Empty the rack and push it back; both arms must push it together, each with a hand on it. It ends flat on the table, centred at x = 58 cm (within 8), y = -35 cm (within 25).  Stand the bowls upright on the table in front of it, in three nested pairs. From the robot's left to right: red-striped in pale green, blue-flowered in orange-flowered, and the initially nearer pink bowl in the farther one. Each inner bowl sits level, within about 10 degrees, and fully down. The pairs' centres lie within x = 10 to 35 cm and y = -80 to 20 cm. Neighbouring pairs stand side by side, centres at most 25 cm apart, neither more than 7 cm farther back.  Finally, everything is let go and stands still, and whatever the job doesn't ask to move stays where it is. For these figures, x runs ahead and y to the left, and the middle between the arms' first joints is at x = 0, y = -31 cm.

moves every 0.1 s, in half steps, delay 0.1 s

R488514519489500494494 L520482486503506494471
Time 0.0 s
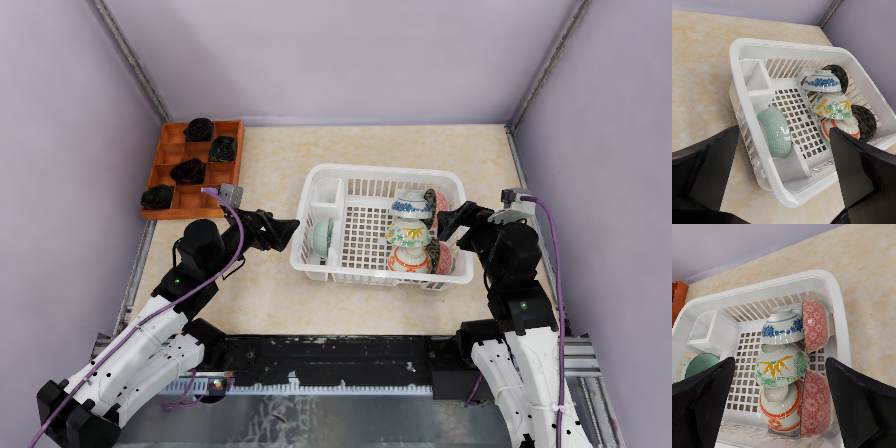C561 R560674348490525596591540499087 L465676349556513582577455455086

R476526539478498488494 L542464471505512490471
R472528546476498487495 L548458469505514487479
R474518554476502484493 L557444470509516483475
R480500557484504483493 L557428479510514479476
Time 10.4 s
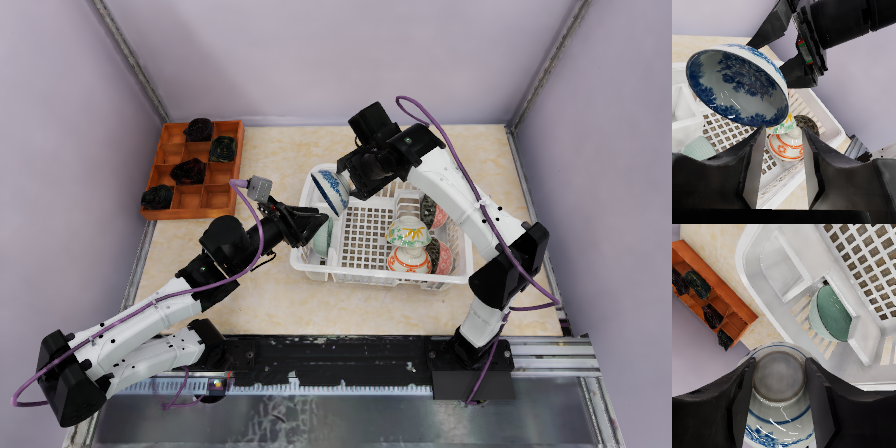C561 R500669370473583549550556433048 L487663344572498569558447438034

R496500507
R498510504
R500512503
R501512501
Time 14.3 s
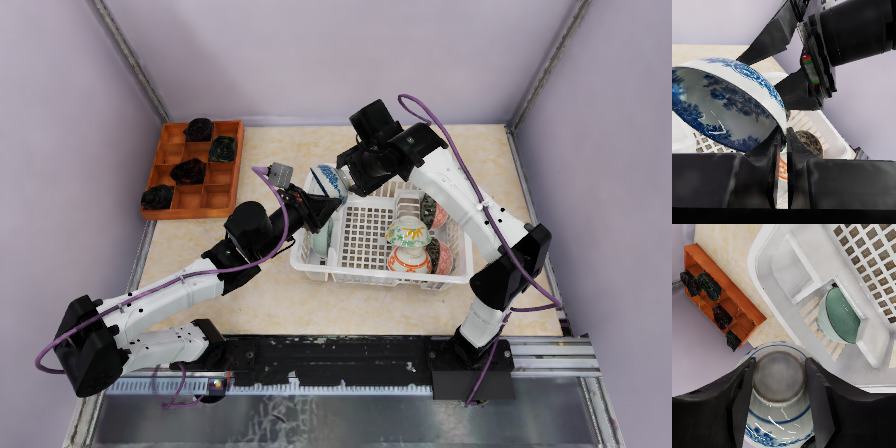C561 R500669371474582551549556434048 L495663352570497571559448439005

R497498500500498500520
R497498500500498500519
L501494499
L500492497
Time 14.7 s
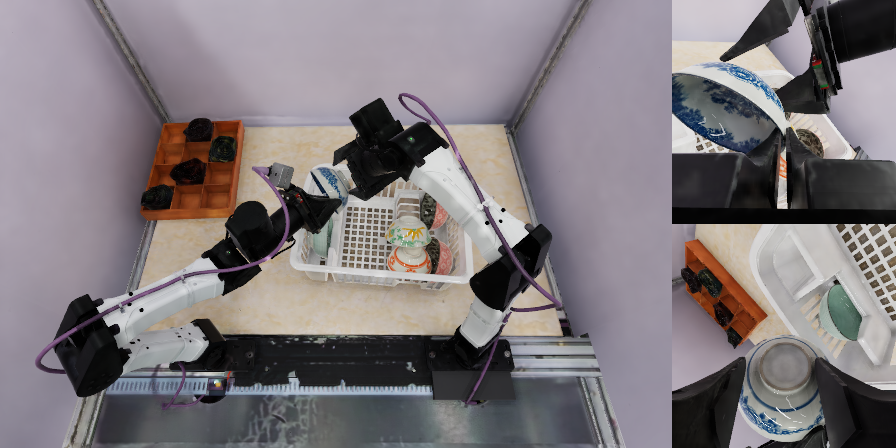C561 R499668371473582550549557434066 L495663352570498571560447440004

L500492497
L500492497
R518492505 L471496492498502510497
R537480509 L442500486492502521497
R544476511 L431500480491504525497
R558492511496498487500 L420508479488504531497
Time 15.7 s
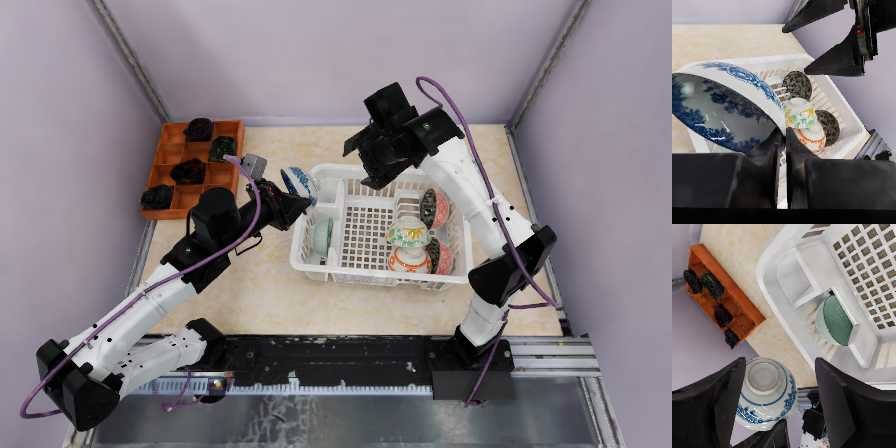C561 R506664373475583550557554438066 L477663351568517571569453445004

R565554485487488460500 L430554475482512539497
R568554485490490457500 L426548477482512539497
R568558485490490454500 L426550471482514539497
R565560485488490456500 L433546473483514538497
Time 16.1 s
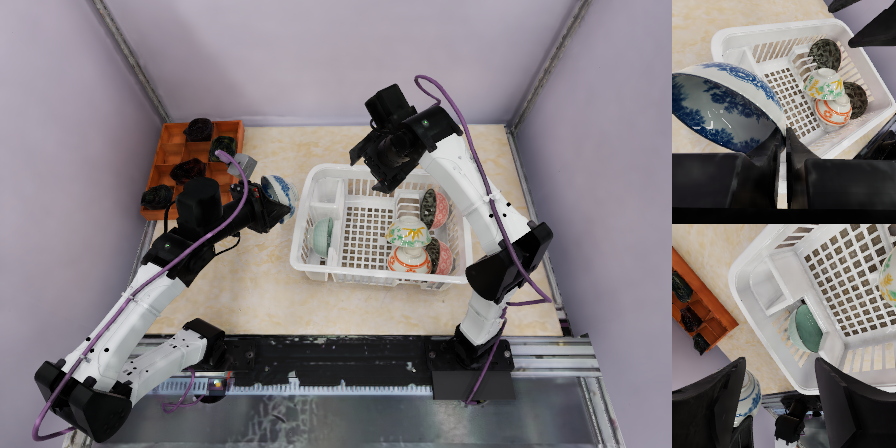C561 R512668371484587546568544441066 L465669350564535568576460449004

R567570481486490453500 L430550473482516539497
R571576479484490451500 L429558471479518539497
R567572478486492453500 L433556476479516536497
R568572479487492452500 L429560474478516538497
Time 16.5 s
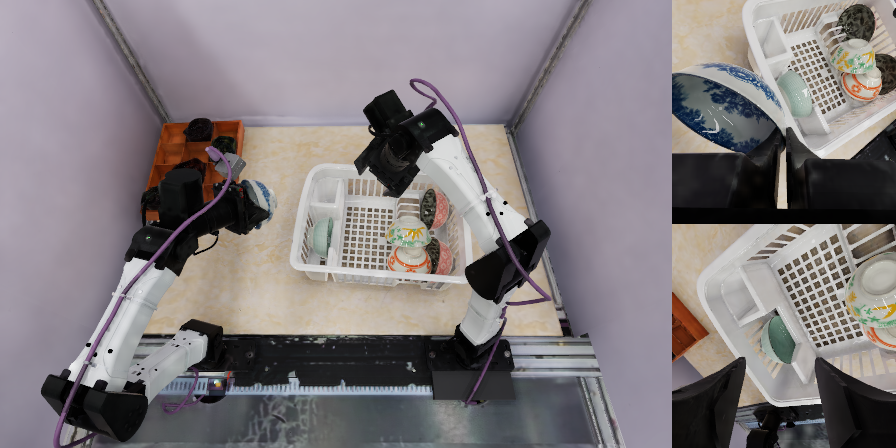C561 R517675370495590543578530445066 L453674350557550565582470451004

R567568478487490452500 L430558470478518538497
R561564478487490454500 L436552470479518533497
R560564476489488453500 L429554471478516535497
R559566475489488450500 L429556468478518535497
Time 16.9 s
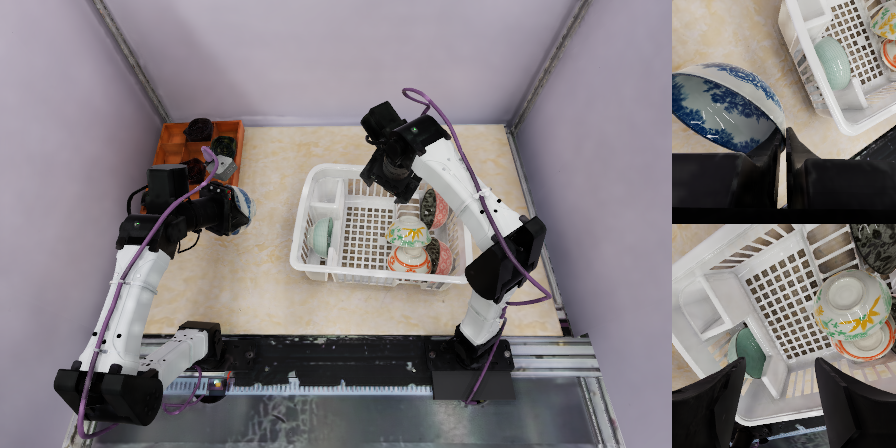C561 R523681368507591541584516448066 L441680349549564559585480451004

R557564476489488453500 L436550470478516532497
R559560480491488453500 L433552470476516533497
R560560485491488453500 L427554470476516536497
R557558487493488455500 L430550473478512535497
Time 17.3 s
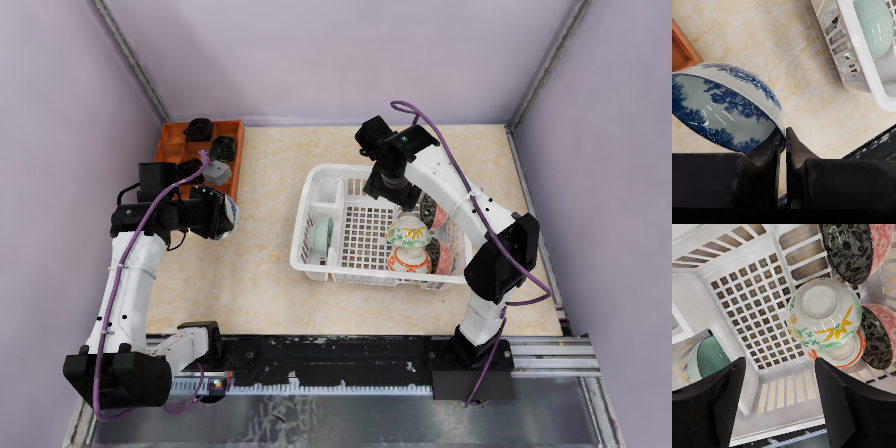C561 R528689365520591537589499454066 L431685348541575552585488449004

R554558493493488455500 L422554472476510536497
R555560497493486452500 L420556471475512538497
R552556500493488455500 L424550472475510535497
R544542497495492463500 L420552471474510536497
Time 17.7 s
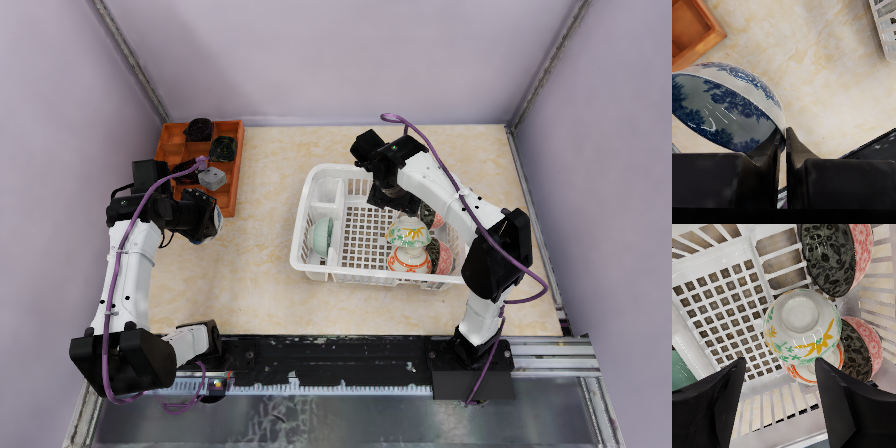C561 R532697365532588536591484461066 L419692348529584545586498449004

R535524497496496473500 L419554469473510539497
R531512495498498480500 L424548470475510535497
R529510492498500483500 L422554470472510537497
R529510492498500483500 L417560468469510537497
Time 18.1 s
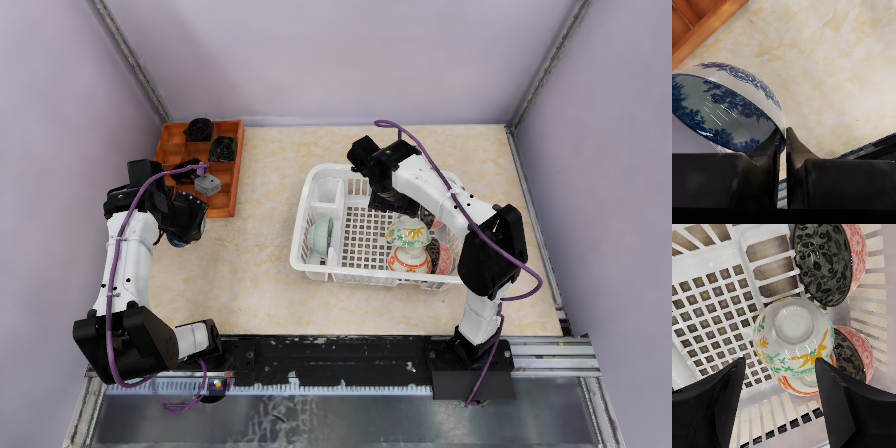C561 R533698366535586537591480463066 L409697348516591539584508447004

R529510492498502483500 L423560468472508535497
R524510491498502486500 L420566468471508536497
R519508491496502490500 L425568467471508536497
R513506490496500493500 L430570464469506535497
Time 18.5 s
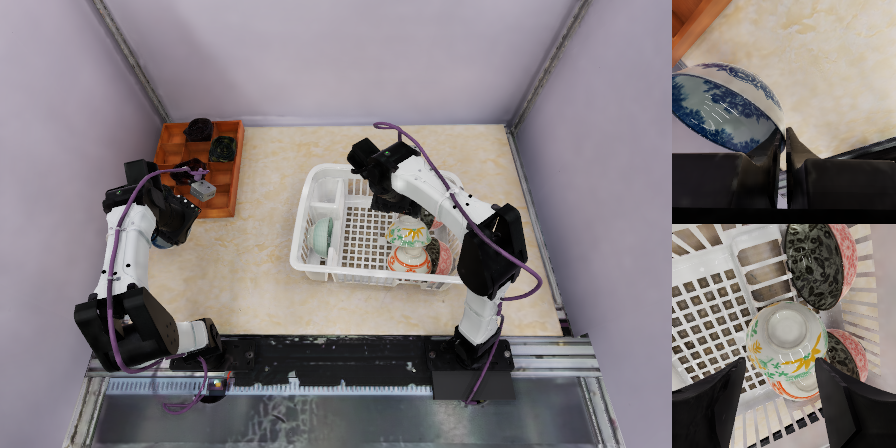C561 R535699365539584538589475463066 L397702348501595533581518444004

R507502493 L449558463472506526497
R504502496 L457552463474504522497
R502500496 L466550464477504519497
L467554462475504518497
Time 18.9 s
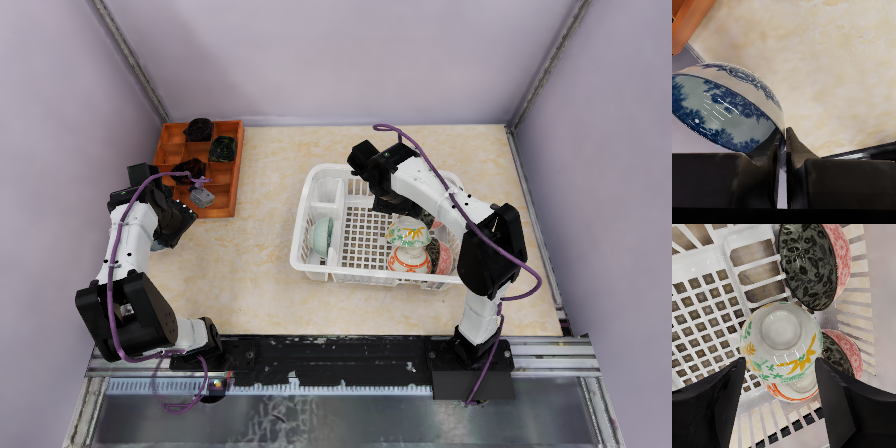C561 R536699365541583537589473463066 L391707348491595528578524442004

L471554458476502515497
L476548460477502514497
L477542461478502512497
L481542460477502511497
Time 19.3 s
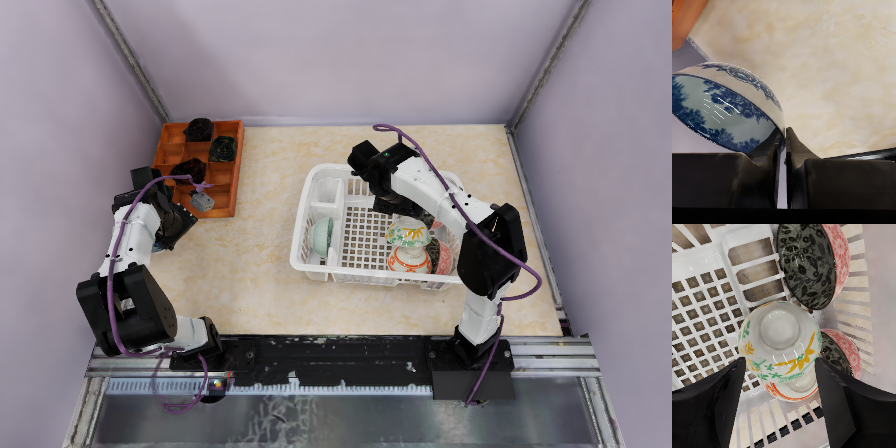C561 R536699365541584537589473463066 L388711348486596526576527441004

L481542460476502512497
L481544457476502512497
L486540456476502509497
L491534456479502506497
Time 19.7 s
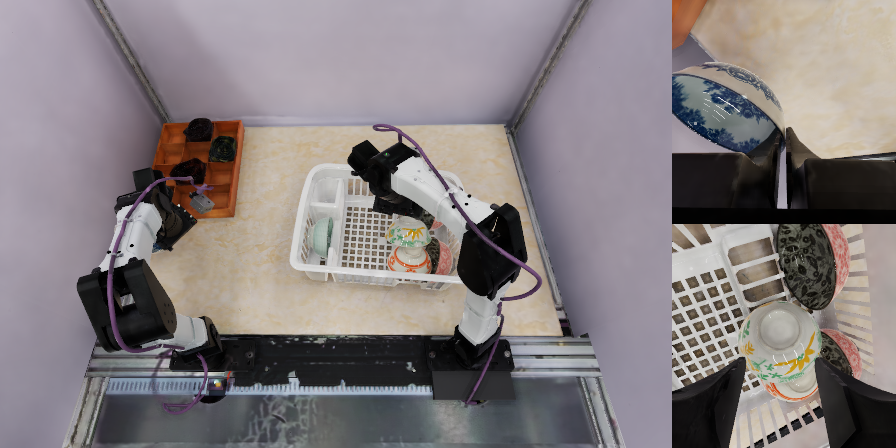C561 R536699365541584537589473463066 L385713348482595524575529440004

L494528456479500504497
L497528456480500502497
L498528455479500504497
L498528455479500504497
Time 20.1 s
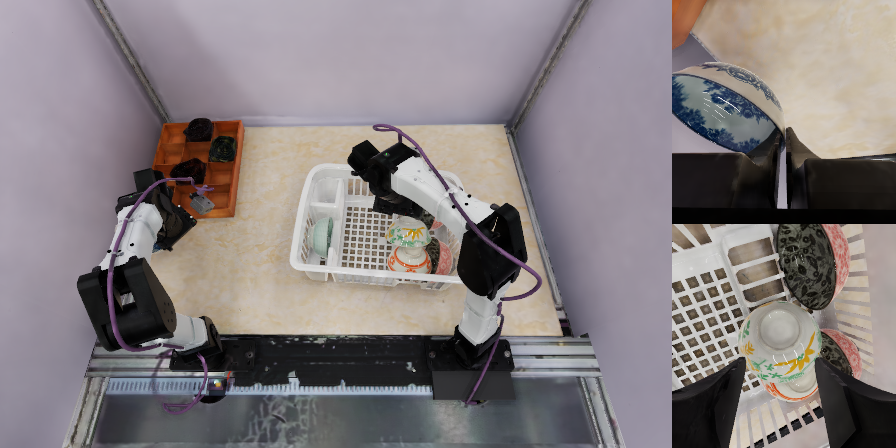C561 R536699365541584537589473463066 L385713348481595524574530440004

L498526458480500502497
L501516469484500501497
L501508480490500498497
L502502487
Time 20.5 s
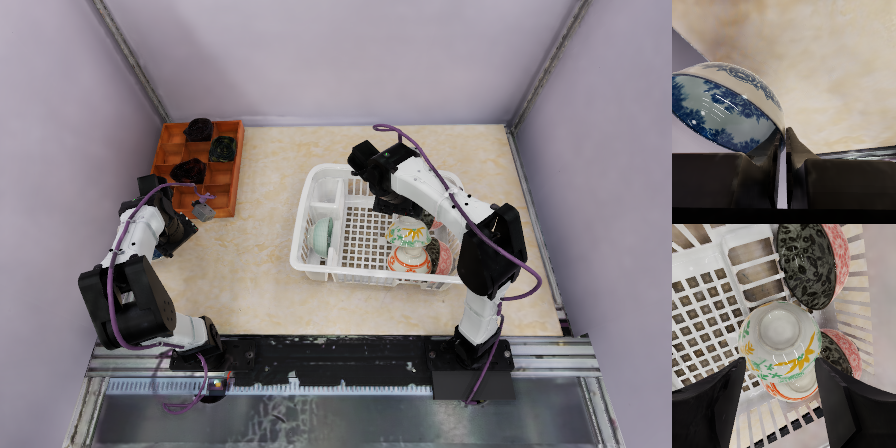C561 R536699365541584537589473463066 L385716344480596517574526438004

L502500493
L503500497
hold
hold
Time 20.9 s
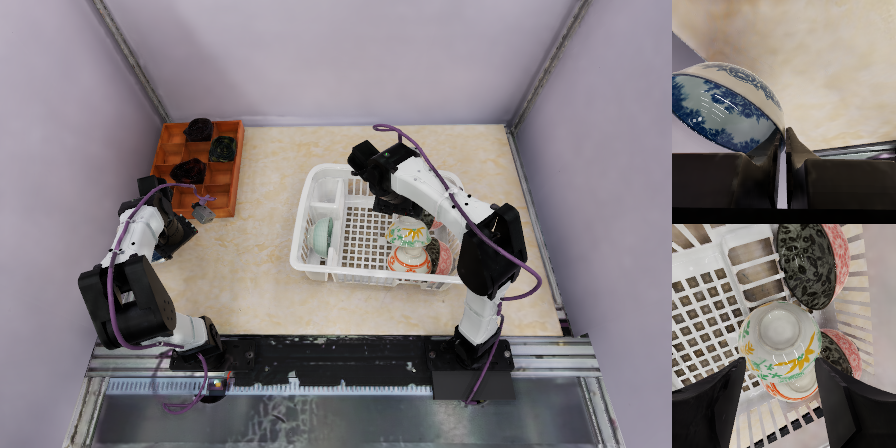C561 R536699365541584537589473463066 L385716343480597515574525438004

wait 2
R510526510 L504522504501500501497
R522552520 L508544506
R522552520 L508542506
R518542527506502503500 L505540511504500504497
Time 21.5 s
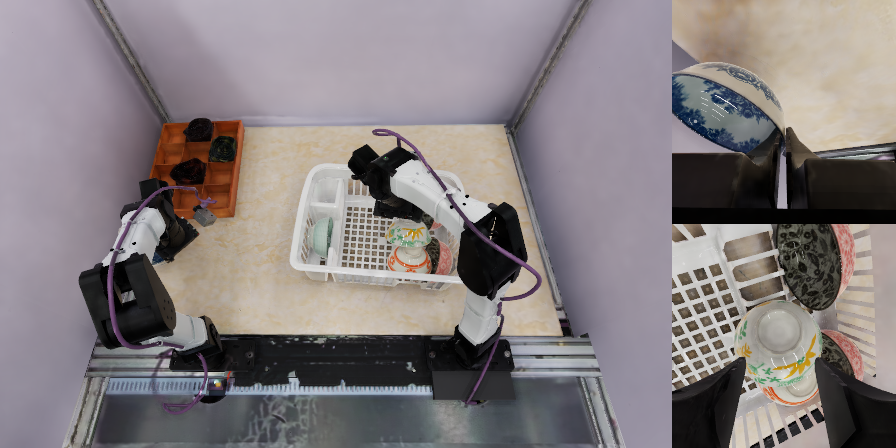C561 R539705364542584534589470465066 L385721341481597512574522437004

R512528533508502503500 L504530521508500506497
R508526529508502503500 L504526524510498507497
R509522524507502502500 L502524520508498506497
R508516520507502502500 L500516517507496507497
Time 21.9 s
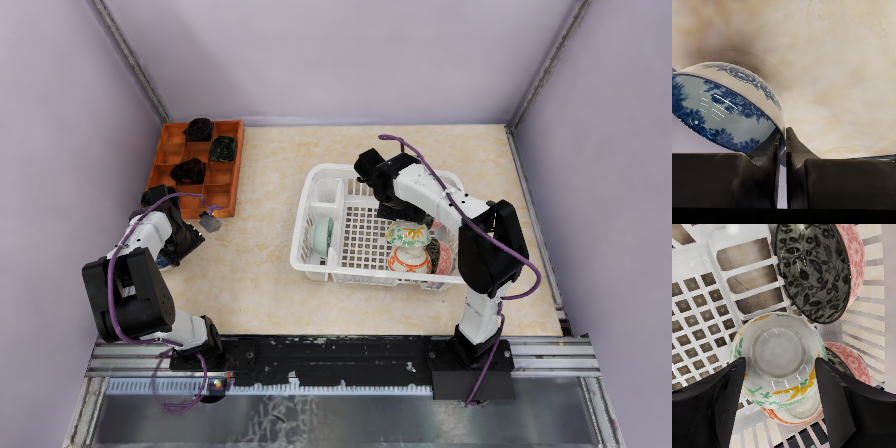C561 R540709366541584536589471464066 L386726342481597513573523436004

R509512519 L498508516508496506497
R508508517 L501508513506496503497
R507504516 L503506511
R505504514 L503506509
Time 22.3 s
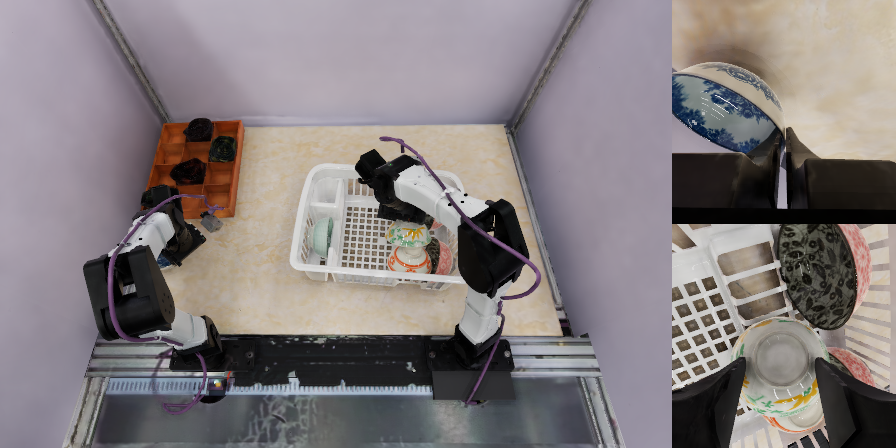C561 R540710367541584536589471464066 L386726343478597515573526437004

R507504513 L504506507
R507504513 L505506506503498500517
R507506513 L504504504503498500517
R505504511503502500490 L507492502503500500515
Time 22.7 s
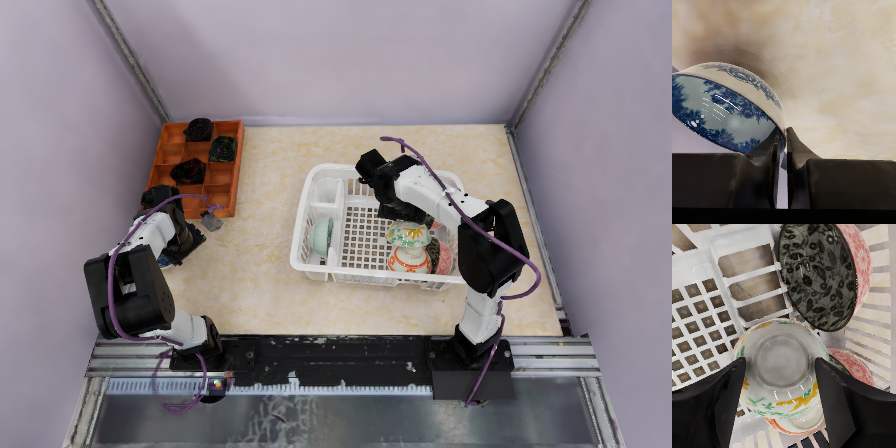C561 R540711368541583537589472464066 L386727344478596516573527438019

R503502506501500499490 L509482495
R500500503500500500460 L516460488
R499502501500500500460 L520438481
R497502497499500501460 L539420480509502492500
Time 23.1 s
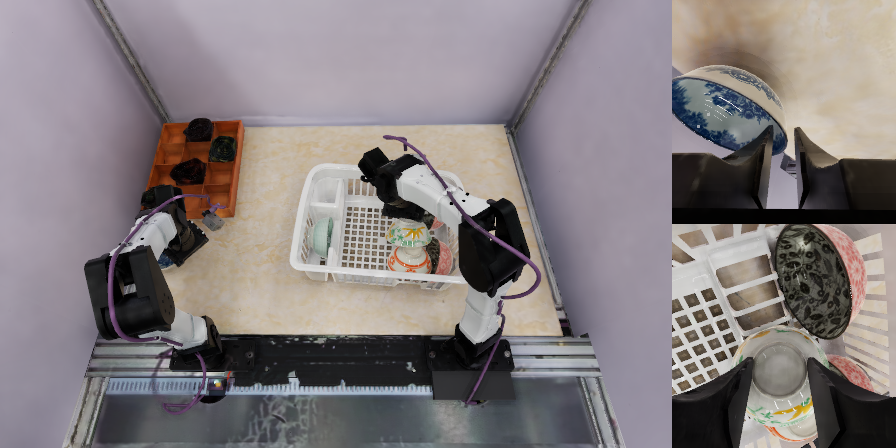C561 R542711369542583537588472463052 L388725343478596516573527437020

R497502497499500501460 L553410486520506484500
R497502497499500501460 L550426491519506482500
R494486500 L565436490522508477500
R490470501 L578446492523510472500
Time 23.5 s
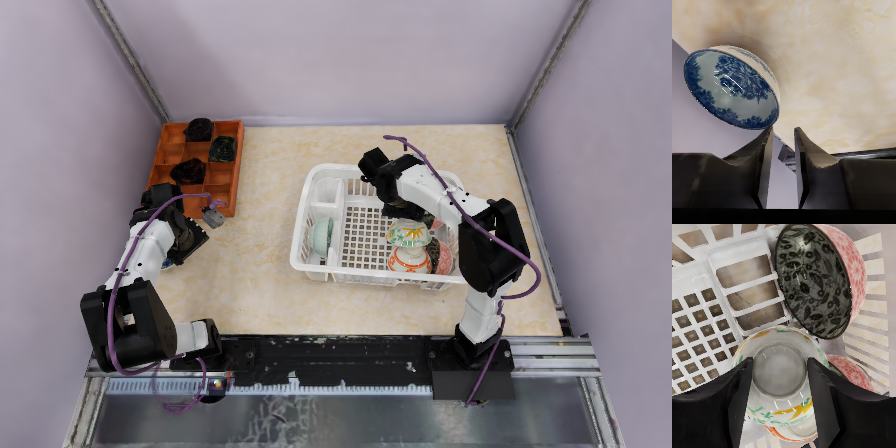C561 R542711369542583537588472463052 L393715341481595525573531439020

R490468501 L574456494519508474500
R484440504 L579454494523508472505
R483412505 L585458488523510470505
R484410507 L575466489518508472500
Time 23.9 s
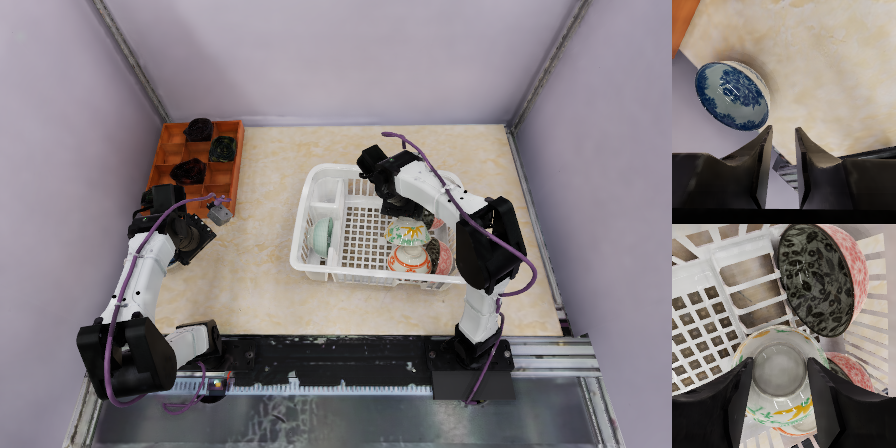C561 R540707370541584535589472463052 L403708341491592538573532439024

R486412500504506513490 L581464487521510469500
R490422490501512524490 L585470483521508469500
R495434489499512525490 L575478484515508472500
R489428491501514533490 L581474484519510471500
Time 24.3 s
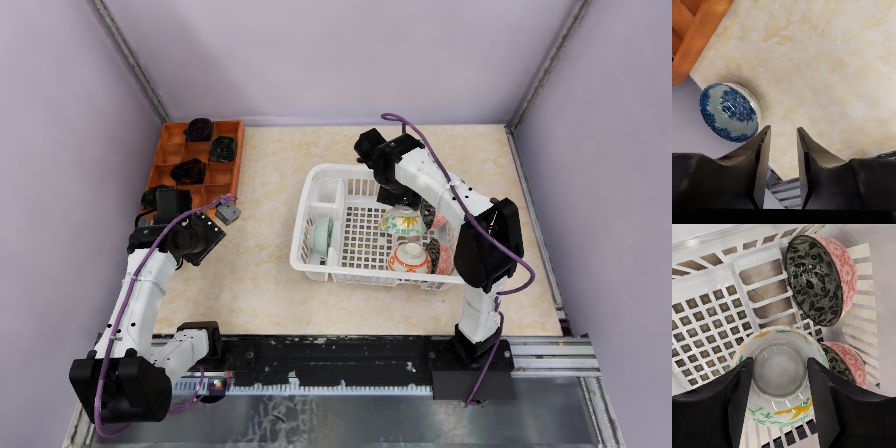C561 R536698371535587535590479461052 L414702341503586550572533439024

R486422491500516538490 L582470488521508469500
R485422493503514535490 L572478489516508474500
R478418491505516540490 L579470494522508471506
R472418488502518542490 L581464498525506471506
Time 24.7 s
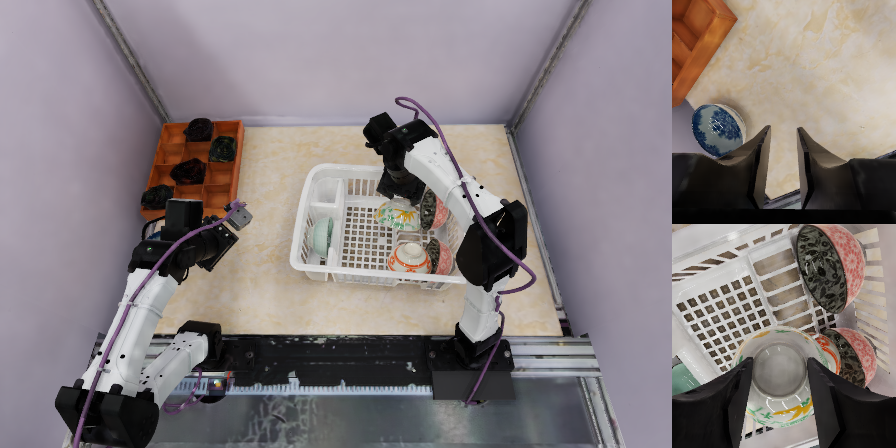C561 R534693372524592531589492455052 L424699339514581557573531439026

R475422488503516538490 L572470501522506474505
R468420489503516541490 L575464503526506472500
R462426486500516544490 L571460508529502473500
R466432485500514538490 L559466507525500477500
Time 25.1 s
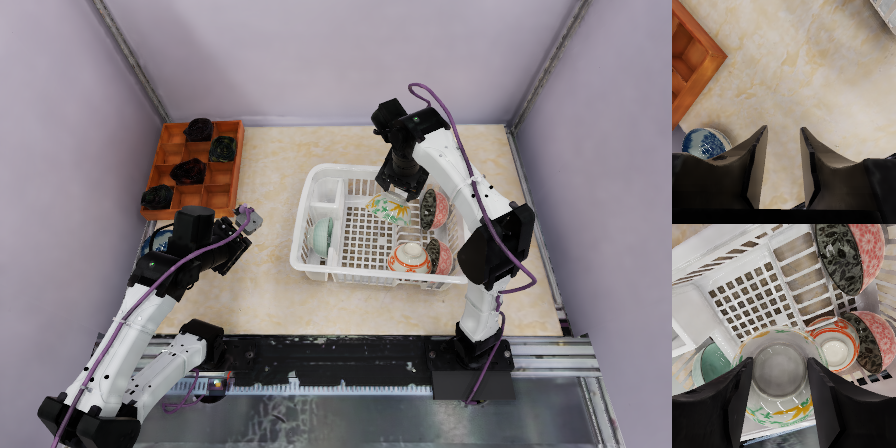C561 R530686371510595529586506449052 L436695337526572564572529437030

R461428490500516541490 L569458509529502475500
R455430490497516544490 L569454515532498473500
R459438492499514540490 L558458514529498475500
R454442492496514542490 L566454515529500473500
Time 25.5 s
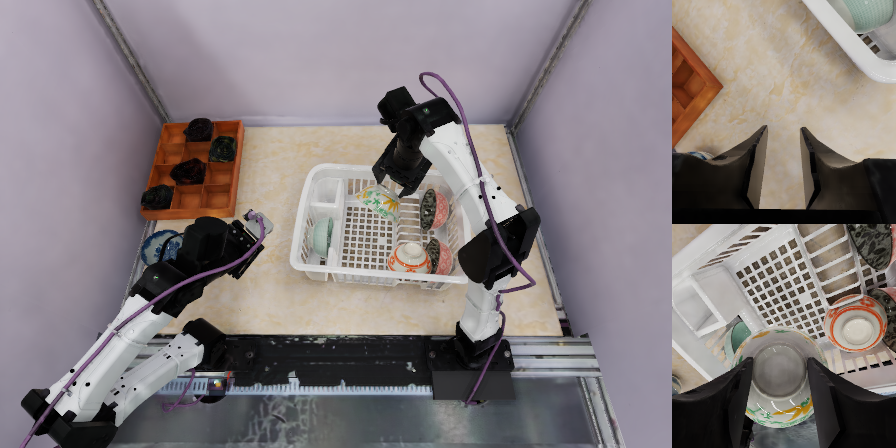C561 R524678371495596528580521443052 L448691336539561569571529435030

R448444489494514547490 L567448519532498470500
R452444493497512541490 L559452519530496474500
R445442494497514544490 L569448515531500471500
R438438498497514549490 L570442519533498468500
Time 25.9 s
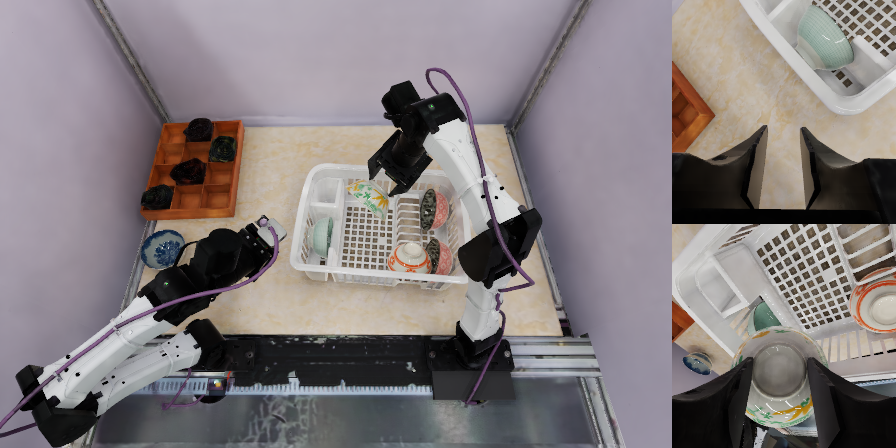C561 R519676370483596524573529437052 L457688336546549574571529436030

R445442500499512545490 L560446520531498471500
R436442502499512548490 L569446517532500470500
R429442504500512552490 L572442520533498468500
R436446502500510547490 L562444519531498471500
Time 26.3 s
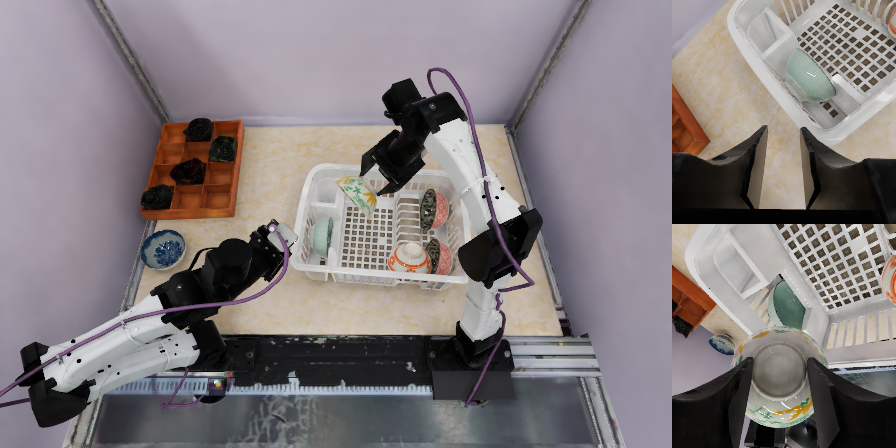C561 R512673370468593521563537432052 L468684337553535578572530438030

R435454501497508549490 L567442519531500468500
R438452498499508548490 L560438523531500468500
R438452495500506550490 L560440520531502468500
R452444496504504543490 L546444514526502475500
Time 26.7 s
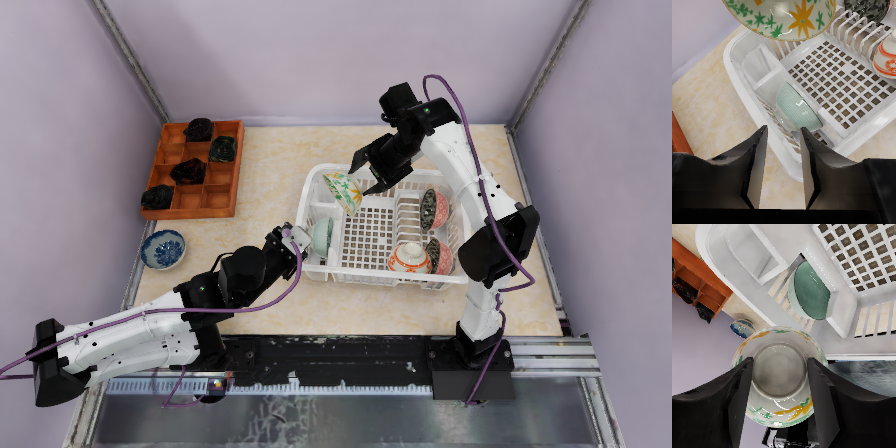C561 R505676371457589516553539425052 L478683338557523579573529439030

R459438495509502541490 L536444515525502477500
R466436493510502540490 L531446515523502478500
R472444491510500537490 L531454515522502482500
R475444494509500533490 L528462512519502485500
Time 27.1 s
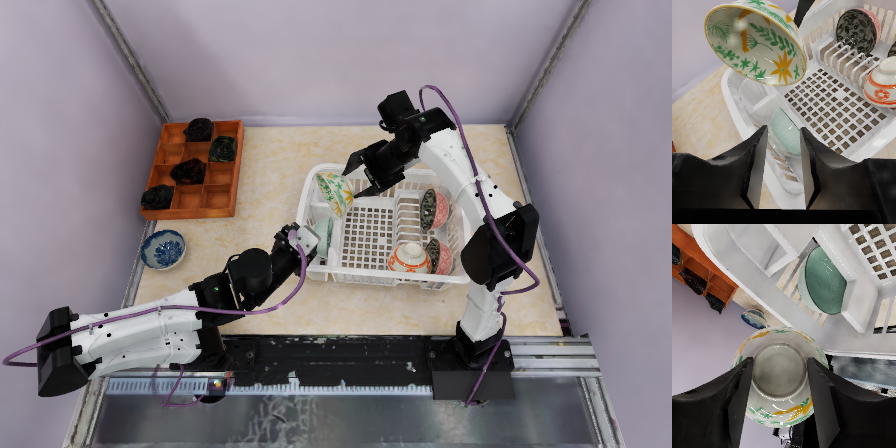C561 R502678370448584514548542423052 L483679340559513580575528440030

R475444496510500531490 L524464511517502486500
R477442497510500531490 L521462510517502486500
R480444494509500530490 L520464509516502488500
R482442495509500530490 L520468509516504488500
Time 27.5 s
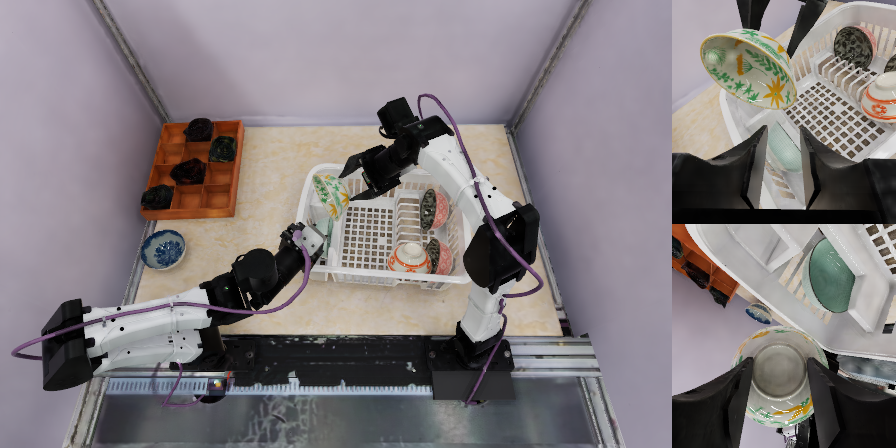C561 R500680370444582513545544422052 L487678341560507580576527441030

R485438495511500529490 L517470506514504489500
R486434494512498527490 L511474503512504492500
R487432493514498523490 L506474503511502495500
R489428494514498520490 L503474500509502495500
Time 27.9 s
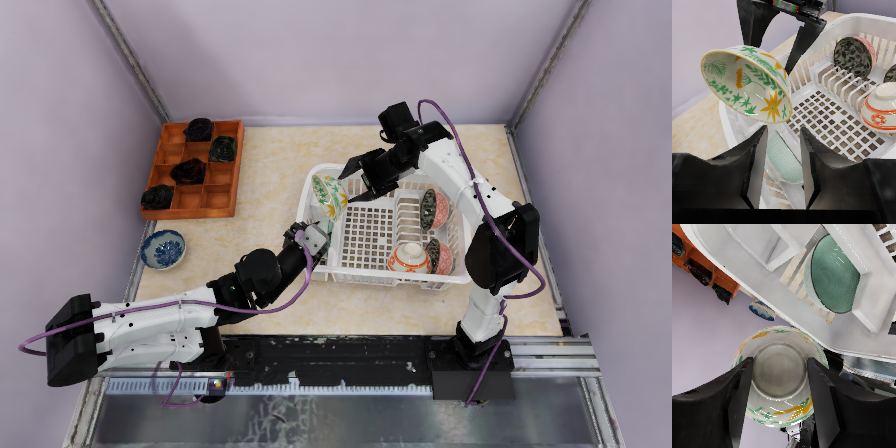C561 R499681370441579513542545421052 L488677342560503580576527441030

R490430493514498520490 L503478500509502497500
R490432493512498519490 L503482500509502497500
R490438493511498517490 L503482500506502497500
R495456494508498512490 L501488499
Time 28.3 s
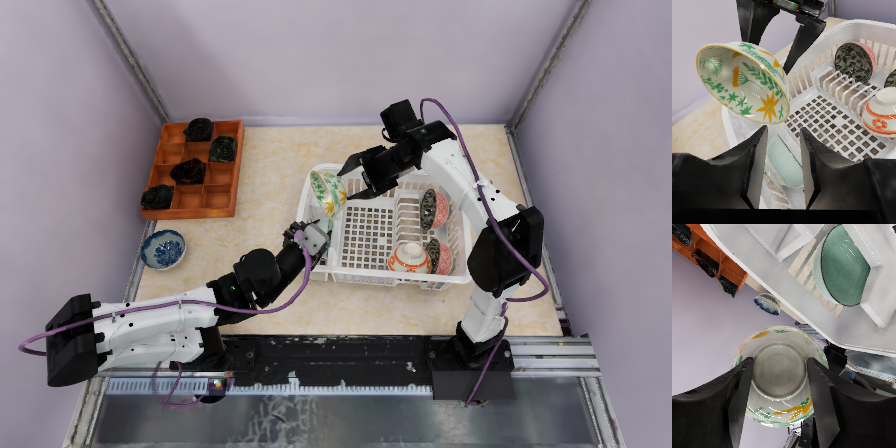C561 R498675369436575516540550423052 L488675342560500580577528442030

R496480498504498507490 L501494499
R498498504 L503496497
R500504506 L501496499
R500506506 L501496499
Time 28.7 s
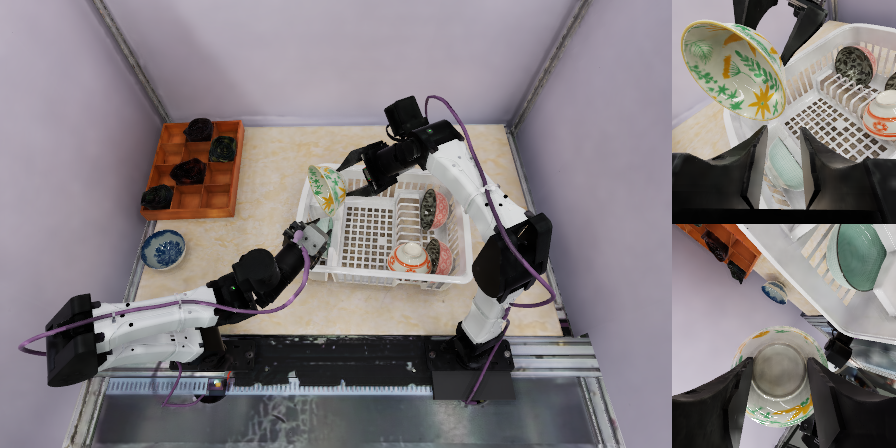C561 R498672369433572517538553424052 L489675342560500580577528442030

R498506504
R498506504
R498506504
R500506503
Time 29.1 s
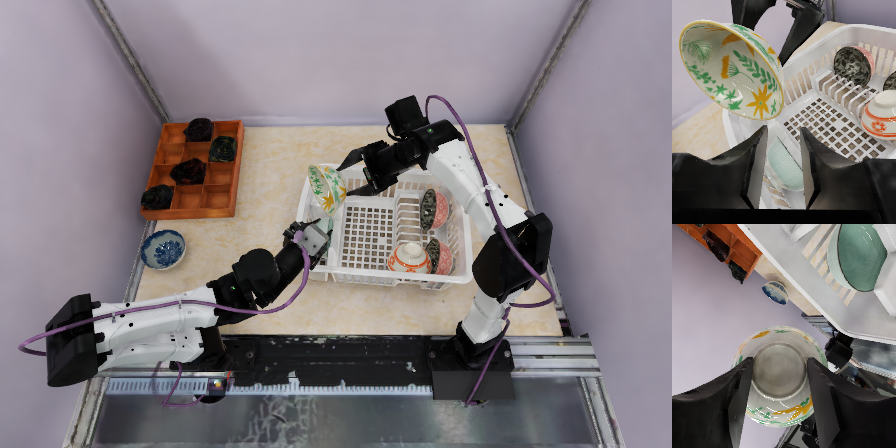C561 R498672369433572517538553424052 L489674342561499579576528442030

R500506503
R500506503
R500506503
R500506503
R500504503
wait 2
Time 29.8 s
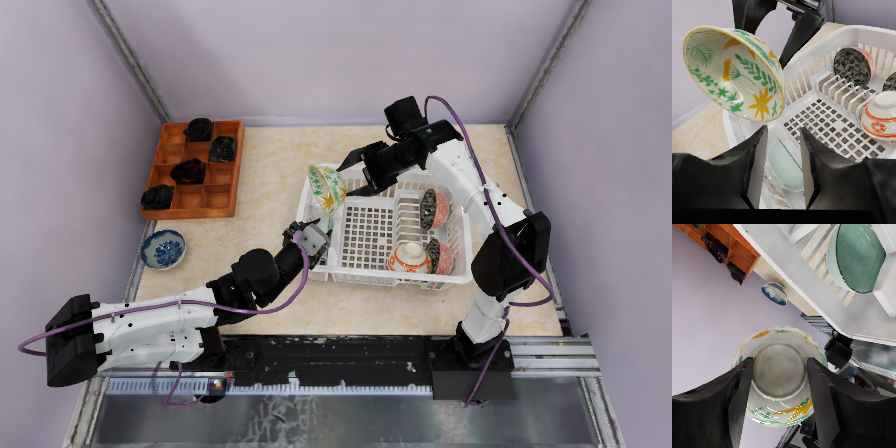C561 R498673369433573517538552424052 L489674342561499579576528442030

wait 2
L512498519
L527498538501500499500
L536496546
L536488546504500493500
L527474532506502489500
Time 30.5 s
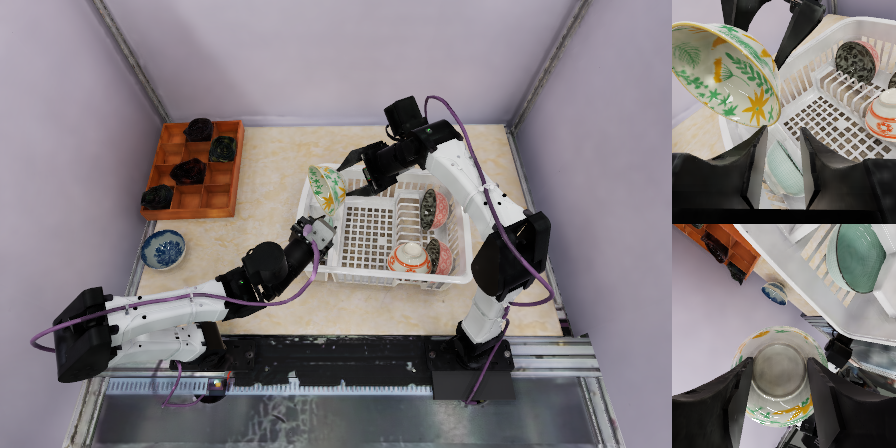C561 R498672369433573517538553424052 L492678347561504579575530441030

L523464525509502486500
L516466517507502487500
L514472515506500489500
L508478512506500492487
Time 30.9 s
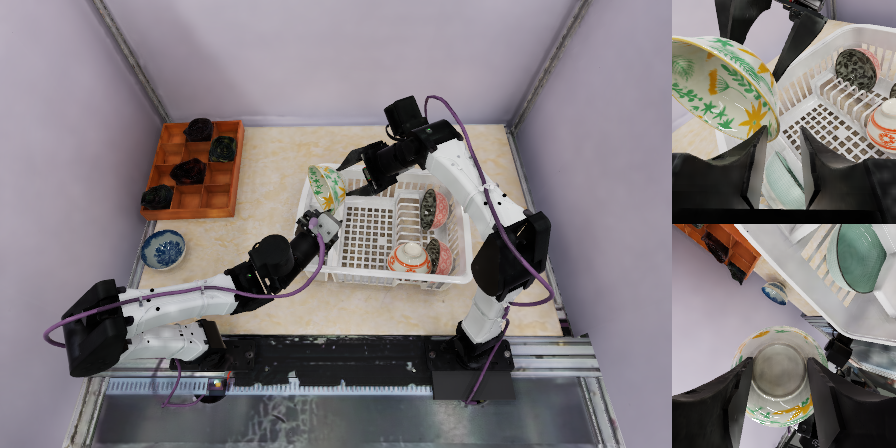C561 R498672369433573517538553424052 L495677349562501579575529441030

L507478510504500493487
L505480509504500493490
L507480507504500493500
L505482506503500494500
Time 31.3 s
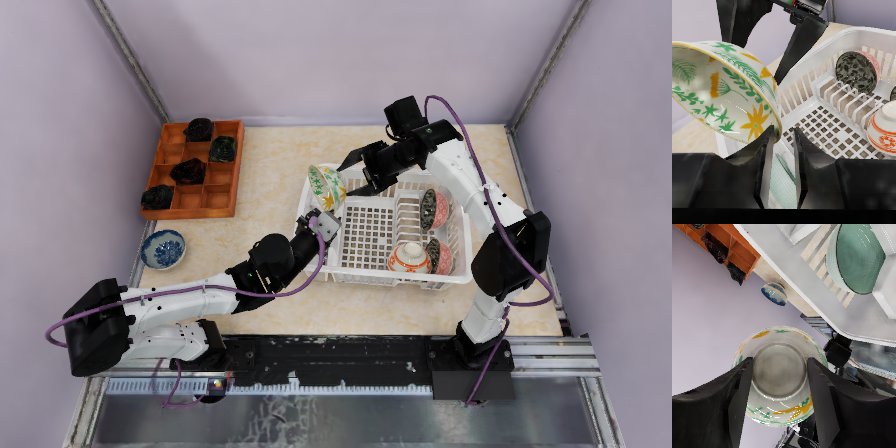C561 R498672369434573517539553424052 L495676350562500579576528441018

L505484506503500494500
L501488504502500496483
L500494503500498497483
L499500501500498500491
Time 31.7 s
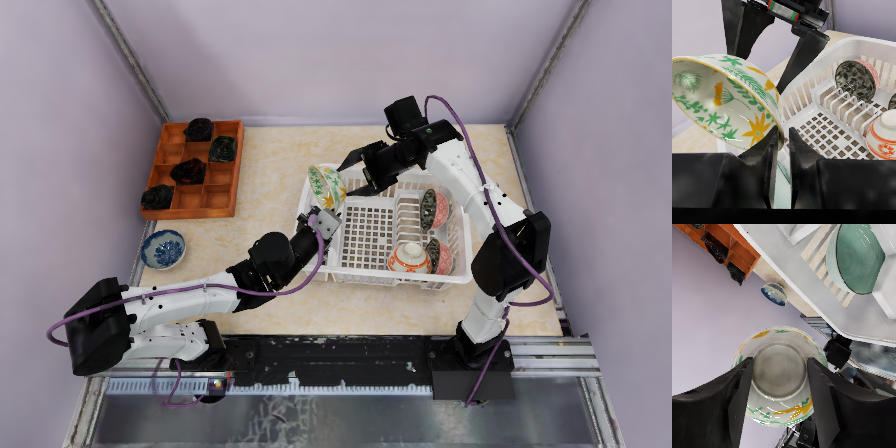C561 R498673370434573517538552424052 L495674351561497579577528442005

hold
hold
hold
R499498499500500500516
R497498500500500500516
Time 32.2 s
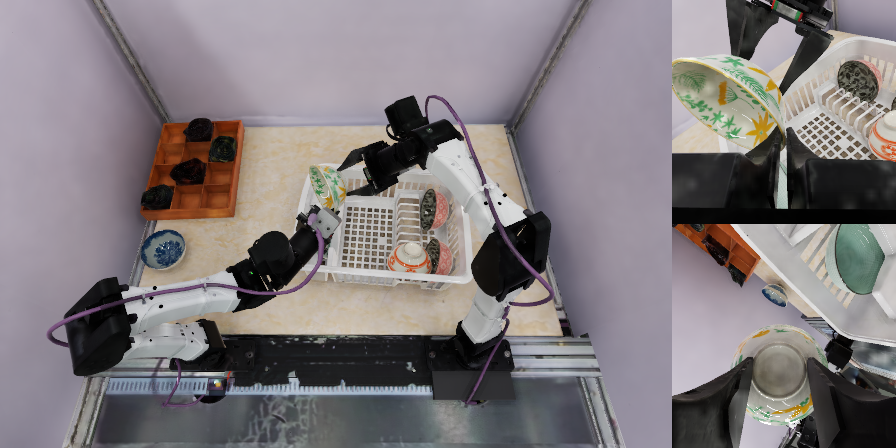C561 R498673370434573517538552424052 L495674351561497579577528442005

R500498500500500500515
R500504497
R500508494 L500496500
R500506494 L499496501
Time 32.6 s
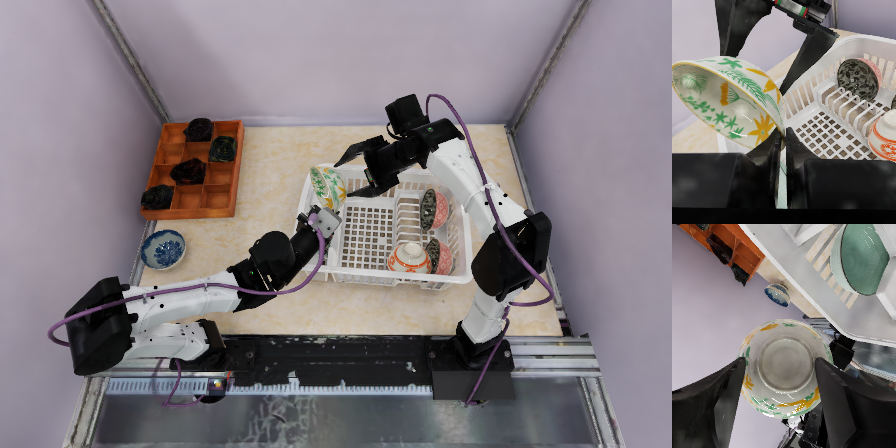C561 R498672370433572519537554425067 L495674351561498579577527442004

R500506494 L500496500
R524500502 L471494492494500511497
R548494510 L441492484488502522497
R552492511 L435490481487502527497
R552504511504494502494 L424494481486502529497
R540524498510486505494 L423514482482504536497
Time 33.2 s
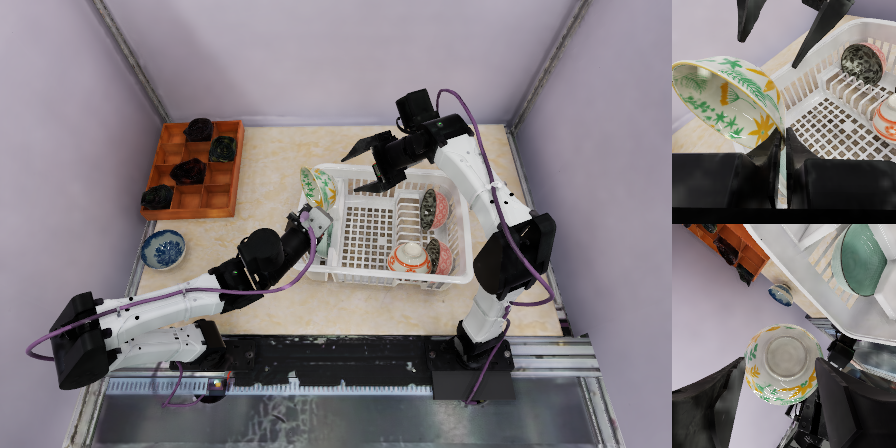C561 R505669374433571522535556425066 L487671349560506580575530441004

R526532487510484505500 L431536485481506538497
R518540478515482507494 L423546482479506542497
R512530472524482511494 L421544481479508545497
R509516475525484512500 L431536480482508539497
